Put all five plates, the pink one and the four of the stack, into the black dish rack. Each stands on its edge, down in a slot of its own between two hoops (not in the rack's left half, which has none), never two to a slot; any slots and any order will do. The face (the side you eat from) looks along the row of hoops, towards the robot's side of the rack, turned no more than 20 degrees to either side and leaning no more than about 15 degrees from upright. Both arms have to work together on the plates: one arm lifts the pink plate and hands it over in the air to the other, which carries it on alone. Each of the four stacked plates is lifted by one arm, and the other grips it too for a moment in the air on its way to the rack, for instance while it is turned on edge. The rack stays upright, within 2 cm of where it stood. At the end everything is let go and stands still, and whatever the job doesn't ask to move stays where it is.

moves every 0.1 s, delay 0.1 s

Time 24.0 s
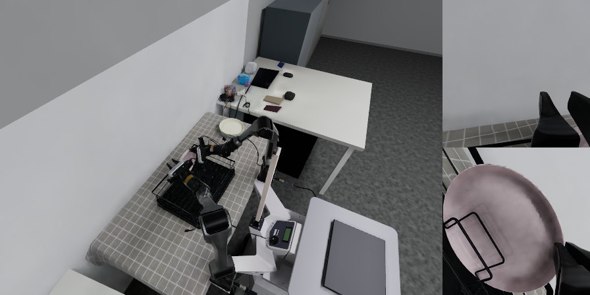C547 R456732460408529527491418557005 L438705418429507570568482571026

R500502500500500499510
R500498500
R500496500
R500496500
R509496502495500504500
R517496504490500507500
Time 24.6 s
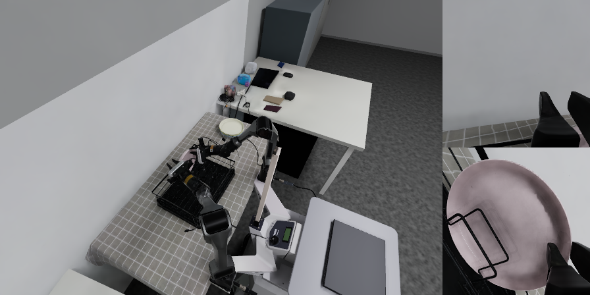C547 R456733459409531527489419557017 L438705418429507570568482571026

R520497503488499507500
R517496501489499507500
R510494499494499505500
R506494499498499504500
R503494500
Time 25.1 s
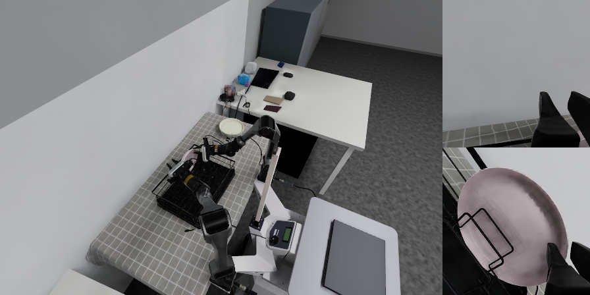C547 R461733460407530523493427568017 L438705418429507570568482571026

R503495501
R503495501
R503495501
R502496501
R501497500
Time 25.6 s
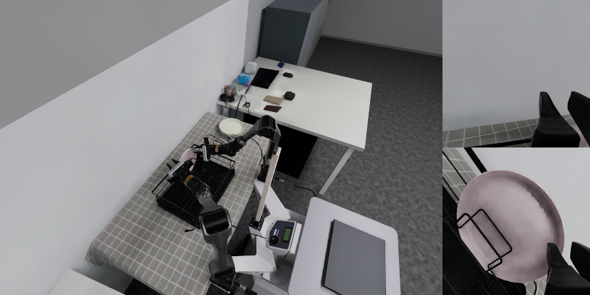C547 R462733460407528523494426567017 L438705418429507570568482571026

hold
hold
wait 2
R503498514496505499500
R507497527493509498500
R515493547486517498500
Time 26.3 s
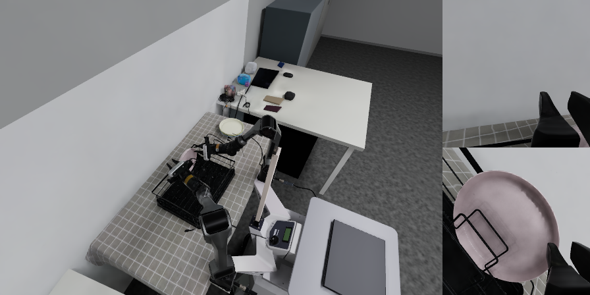C547 R463732462407528525496427568017 L438705418429507570568482571026

R520488560481522499500
R525491568477526499500
R527497570474528499500
R530506568472528498500
R532511565470528498500
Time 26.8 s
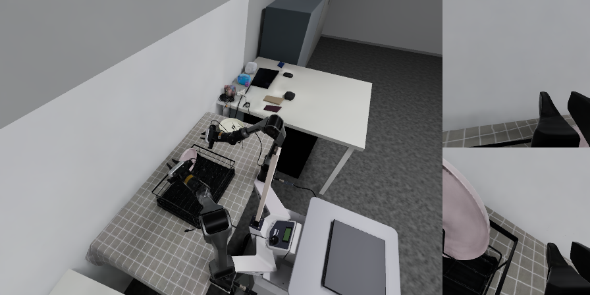C547 R471728488419538545521447582017 L438705418429507570568482571026

R534515561470528499500
R535518557469528500500
R537523552469528501500
R539525548468527501500
R541525543468527502500
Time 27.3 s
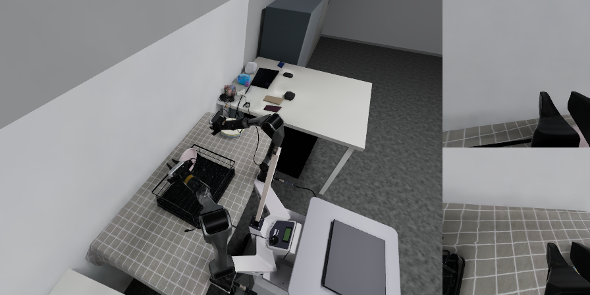C547 R486732514440558555556480581017 L438705418429507570568482571026

R542524540468527503500
R545523536469527504500
R546521532470526504500
R546519527470527507500
R546517524470527508500
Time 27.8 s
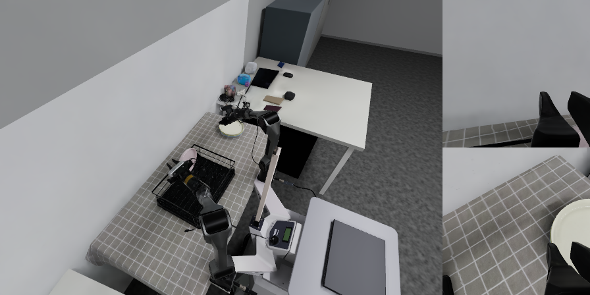C547 R505739533458577548584512553017 L438705418429507570568482571026

R547514520470527510500
R548512516470527511500
R548509512471527512500
R548507510471527513500
R548507506471526514500
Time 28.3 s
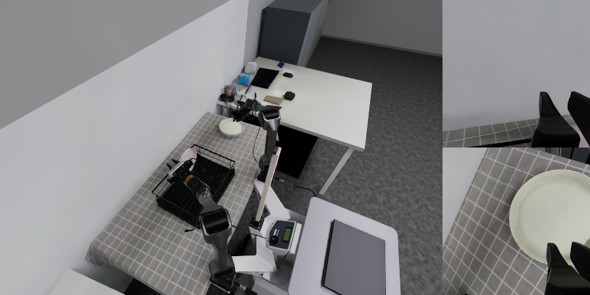C547 R527743543464587533593536505017 L438705418429507570568482571026

R549508503471526514500
R537517499476520508500
R525525497480514503500
R510527496486507499500
R503526496491502496500
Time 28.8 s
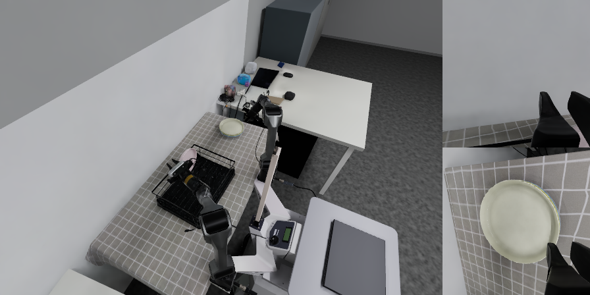C547 R545748546463591518583541463017 L438705418429507570568482571026

R499519496494499497500
R497514497496498498500
R497509498497498499500
R496507499
R497506499
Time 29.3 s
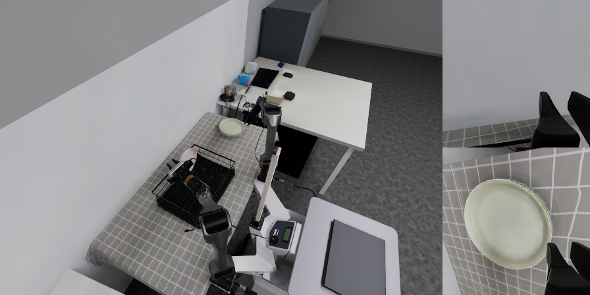C547 R547753545467593514584536459017 L438705418429507570568482571026

R497505499
R497504499
R497504499
R497503499
R498501499
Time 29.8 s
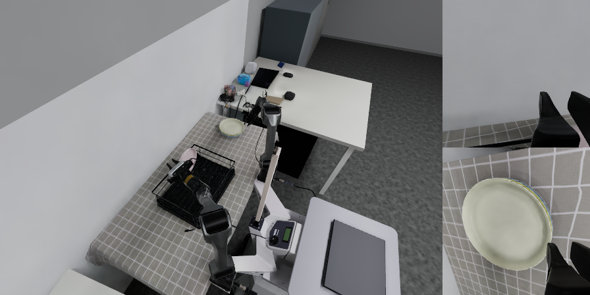C547 R546754545467593513584535459017 L438705418429507570568482571026

hold
hold
hold
hold
R496510496501499499500
R492520494
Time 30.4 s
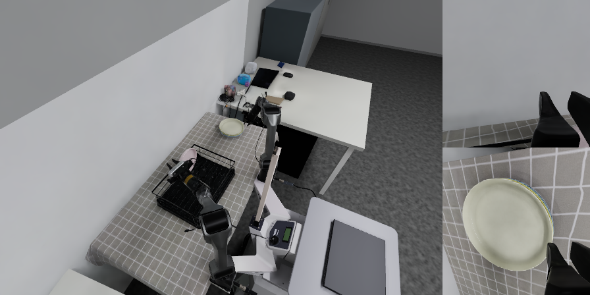C547 R546754546467593512584535460017 L438705418429507570568482571026

R489528491502499498500
R489530493503500498500
R492523497503501499500
R494516500
R496509502
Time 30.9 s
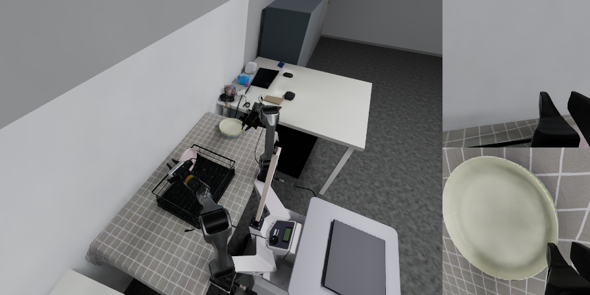C547 R542764542469594513587533463017 L438705418429507570568482571026

R497506502
R498505501
R498504500
R499503500
R499503499
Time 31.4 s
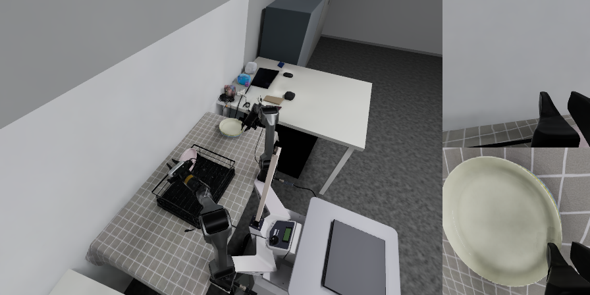C547 R542765543469594514587533463017 L438705418429507570568482571026

R499502499
hold
hold
hold
hold
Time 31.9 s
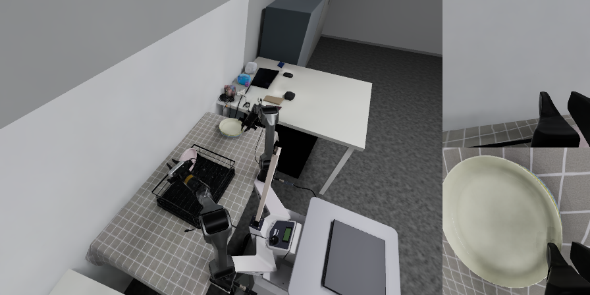C547 R541766542469594514586534462017 L438705418429507570568482571026

hold
R500500500500500500482
R500500500500500500482
R500500500500500500495
hold
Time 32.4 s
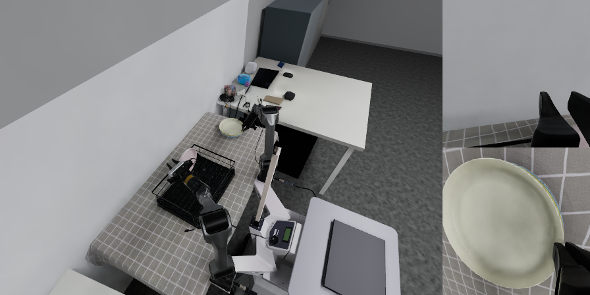C547 R541766543469594515586535462003 L438705418429507570568482571026

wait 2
R499491499500499502498
R498482500501500504498
R498466501503499508498
R498450501506499512498
R499443503508500514498
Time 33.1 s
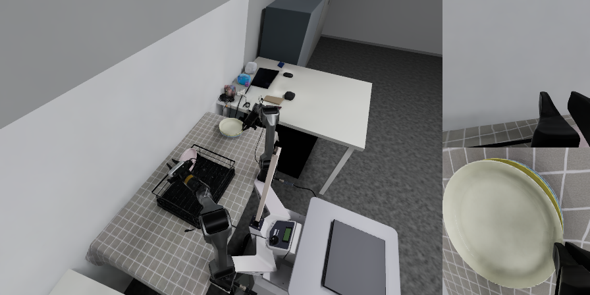C547 R541762542465593514584538462003 L438705418429507570568482571026

R499444506509501513498
R498460506507501509498
R498474506505500505498
R498483505504500503498
R499486505503501502498
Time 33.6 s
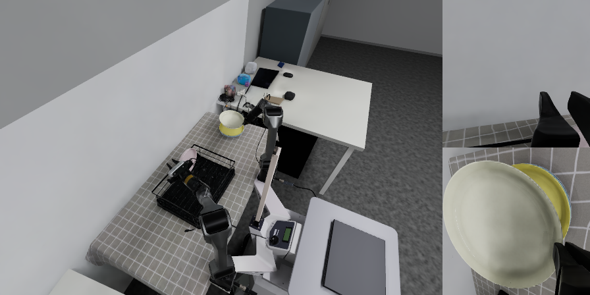C547 R541750542455587519579549464003 L438705418429507570568482571026

R500486506503501502498
R500486506503501502498
R500488505503501502498
R499492503
R499496501
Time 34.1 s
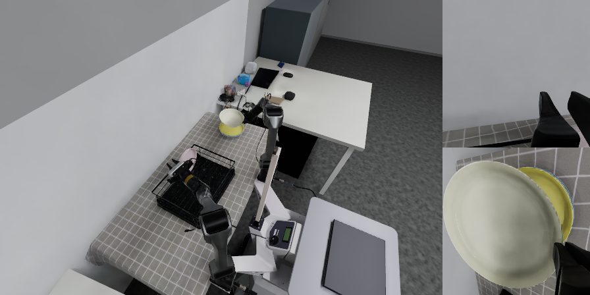C547 R541747543453586521578551465003 L438705418429507570568482571026

hold
hold
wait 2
R488494498504494498498
R476487496508488496498
R459476490514478493498
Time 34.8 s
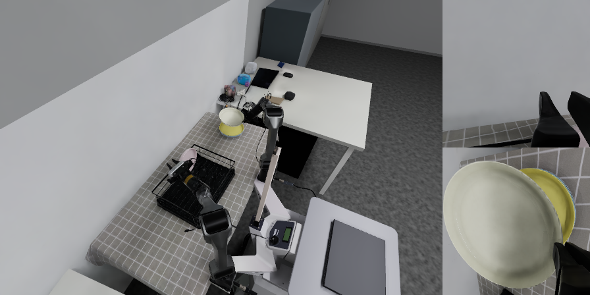C547 R539745543453585522579552468003 L438705418429507570568482571026

R447470485519470491498
R444466479522466490498
R444464477524465490498
R446463474525466490498
R448462472526467491498
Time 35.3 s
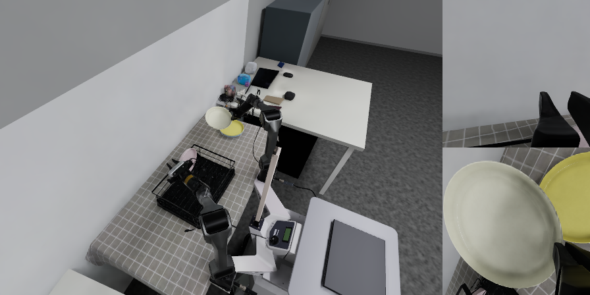C547 R517731534450584522587546518003 L438705418429507570568482571026

R450461468526468493498
R451460465527468494498
R454459461528468495498
R456458458528468496498
R459457456529469498498
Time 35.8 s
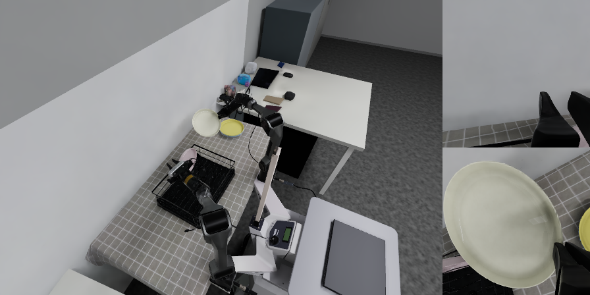C547 R495715516445580525567524570002 L438705418429507570568482571026

R460457454529469499498
R460459452530470501498
R460460451530470502498
R458463450530471504498
R456465449530471506498
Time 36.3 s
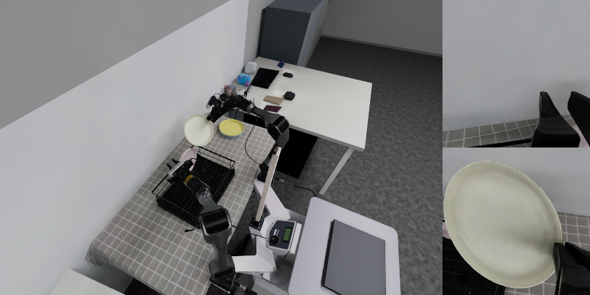C547 R479699493433570524525492596002 L438705418429507570568482571026

R453469448530471508498
R450473447529472509498
R448477445528474511498 L507500493
R447482444526475512498 L513501487
R452489448522478511498 L518502481500501500500
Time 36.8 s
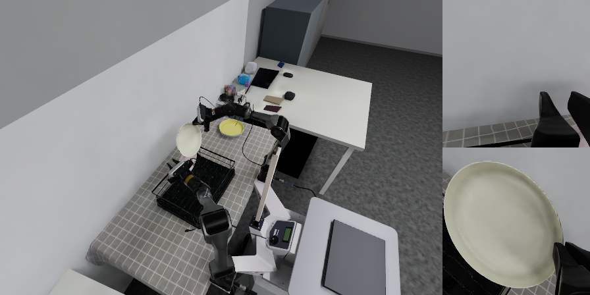C547 R461689467418555514486455588002 L439705418429507570568481570026

R459492452519481510498 L519503477
R469493464514487509498 L514502480499500501500
R476493474511491508498 L510502484
R484495487507496506498 L505502490
R489496495504499504498 L502502493
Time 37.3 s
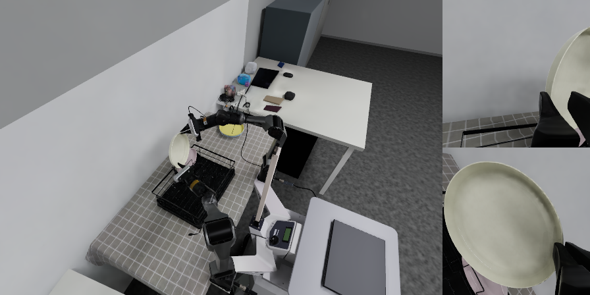C547 R450687448411545503470437572002 L446704412431507572570481569026

R492497500502500503498 L499502495
R492498501500501503498 L499503496
R493499501 L499503496
R493499501 L499503496
R494499501 L499502497
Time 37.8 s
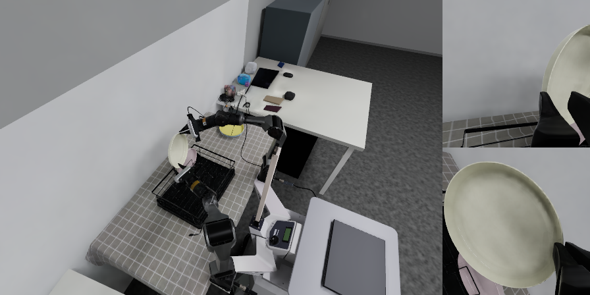C547 R449687448410543503471435570002 L446704411431507572570481569026

R496499501 L499501498
R498499500
hold
hold
hold
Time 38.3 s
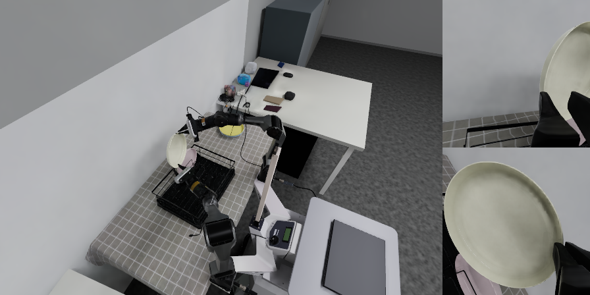C547 R448687448409542504473435571002 L446705410430507571569482570026

hold
L494501504
L488502509500501499500
L484502513
L482504517499502497500
L487505516499502497500
L491506514499502497500
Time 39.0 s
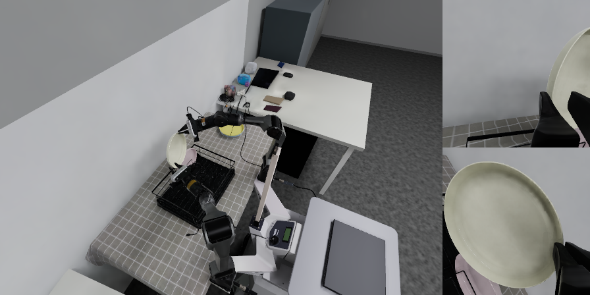C547 R448686448409542504473435571002 L441704412430507571569482570026

L494505511499502498500
L495505510
L497504508
L498504508
L498504507
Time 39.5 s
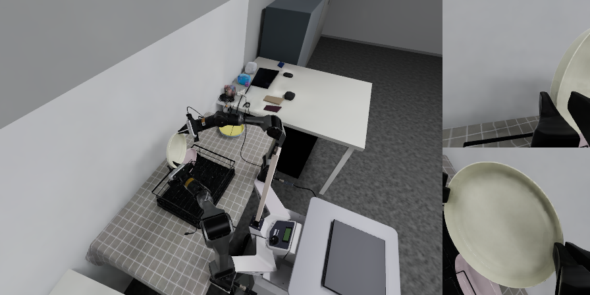C547 R448686448409542504473435571002 L439705414430507571569482570026

L498504506
L499504505
L499504505
L499504504499501499474
L499503503500501499474
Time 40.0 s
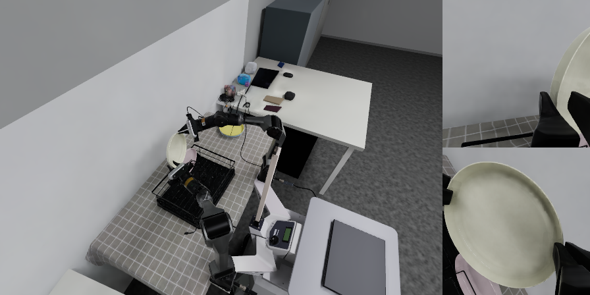C547 R448686448409542504473435571002 L439705415431508572570481569020

L500501502500500499488
hold
hold
hold
hold
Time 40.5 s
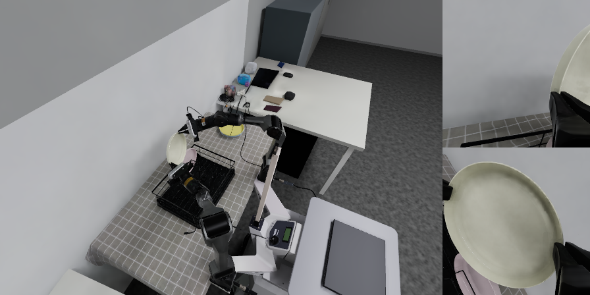C547 R448686449409542504473434570002 L439706416431509572570482569003

hold
hold
hold
L499500499501500500525
L499500499501500500525
L500500499500500500516
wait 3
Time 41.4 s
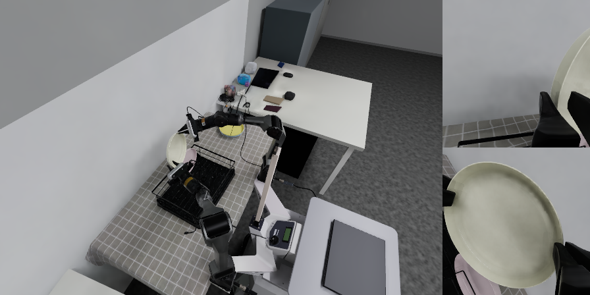C547 R448686448409542504473434570002 L439706416431509572569479569026

hold
L506500494
L511500488
L517500482
L520497478
R509498505499502503498 L517495480
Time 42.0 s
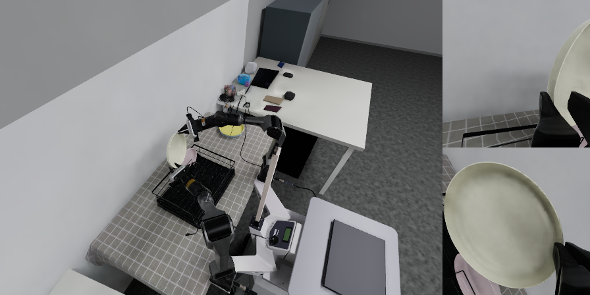C547 R448686448409542504473434570002 L442707413432511572570481569026

R517496509497505505498 L513495483
R529498513495508509498 L508496489
R536499518493510513498 L504497493
R527498515496508511498 L502497495
R523508515497507509498 L501497496
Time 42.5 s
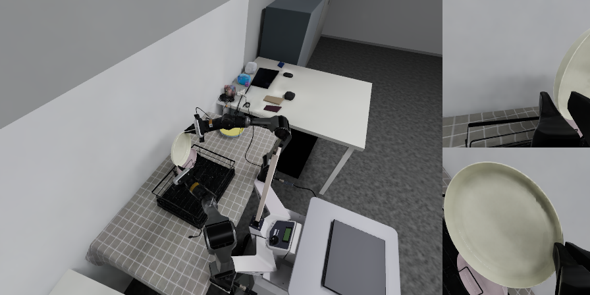C547 R456688451407535508483437575002 L446706409432510572570481569026

R522518514497507508498 L501497496
R519519513498506506498 L501497496
R514521513500506504498 L501498497
R511519512502506503498 L501499498
R510518512502506502498
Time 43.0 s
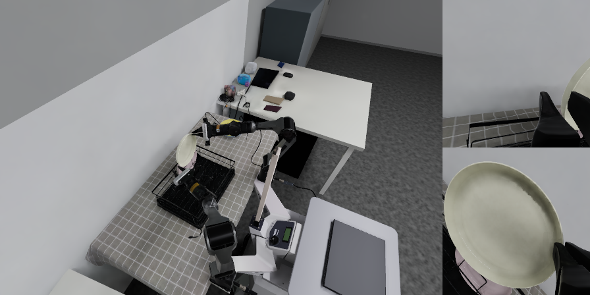C547 R463696456406529515493438578002 L446705408431509572570481569026

R508513510502505501498
R505510508503504501498
R503509506503503501498
R501509504504502500498
R500510502503501499498
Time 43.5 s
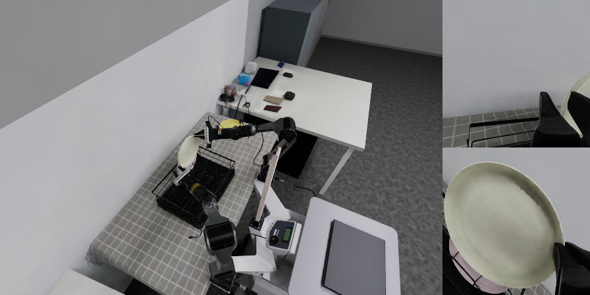C547 R465702459406528521498435576002 L447705408431509572570481569026

R499511501503501499498
R498513500502501498498
R498514500502501498498
R498513500502500498498
R499510500
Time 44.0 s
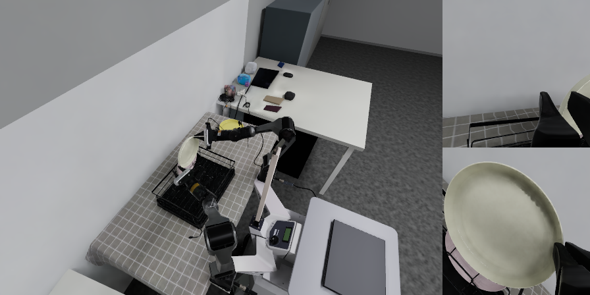C547 R465705459407528523498433574002 L447706408431509572570481569026

R500507500
R500505500
R500504500
R500504500
R500505500
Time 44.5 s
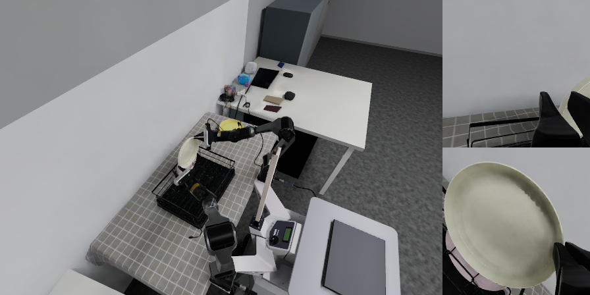C547 R465706459407528523498433574002 L447706408431509572570481569026

R500504500
R500503500
hold
hold
hold
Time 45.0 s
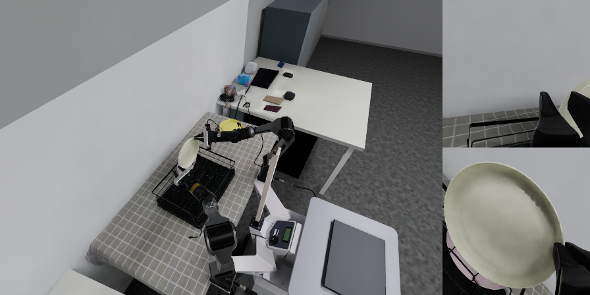C547 R465707459407528523497432574002 L447706408431509572570481569026

R499504500501500499498
R499508500502500498498
R499511499503500498498
R500512498503500498498
R500511498
R500511499502500499498
R500512499503500499498
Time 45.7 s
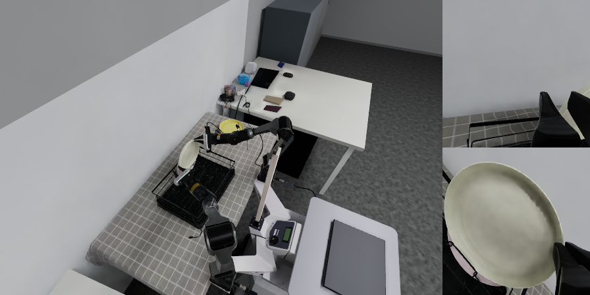C547 R465711459408530524496430571002 L447706408431509572570481569026

R499514498503500498498
R499509498
R499504499
hold
hold
